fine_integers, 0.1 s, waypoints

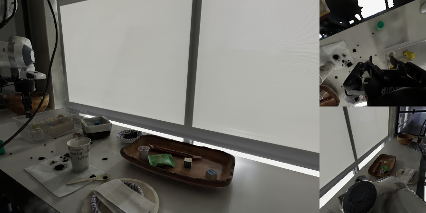R 375 480 169, -2 -1 -100, 34 94 -2, 64. Camera -5 -461 419, 84 49 -23, 51 -86 3
37537,47962,16902,-5469,-30736,222,6411

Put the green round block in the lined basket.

29610,51253,14471,-5649,-30938,101,6355
